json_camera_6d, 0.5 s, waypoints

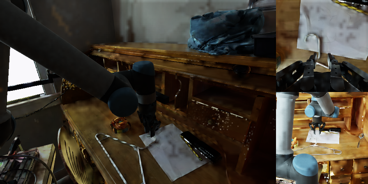R 50 170 635, 10 90 42, 56 29 -77, 28. Camera 504, -6 -92 -39
{"arm": {"position": [0.050, 0.170, 0.635], "rotation": [0.820, -0.316, 0.478, 0.563, 0.292, -0.773], "gripper": 0.028}}

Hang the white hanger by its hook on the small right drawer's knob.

{"arm": {"position": [0.042, 0.230, 0.664], "rotation": [0.825, -0.265, 0.500, 0.562, 0.287, -0.775], "gripper": 0.028}}
